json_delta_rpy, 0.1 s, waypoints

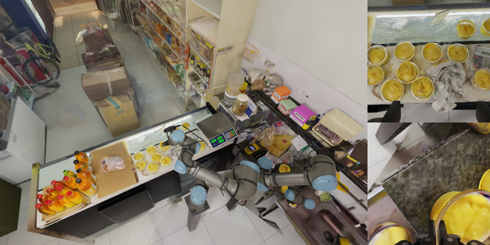R -249 -521 -134, 44 -24 -87, 76 -41 50, 7. L 373 364 425, 48 1 -88, 1 -100 -1, 88. Camera -321 567 1529, 58 -26 -77, -41 -91 0

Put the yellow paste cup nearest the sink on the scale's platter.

{"right": {"position": {"x": 0.3, "y": 0.3, "z": 21.6}, "rotation": {"roll": -0.1, "pitch": 0.0, "yaw": 0.0}, "grip": 0.07}}
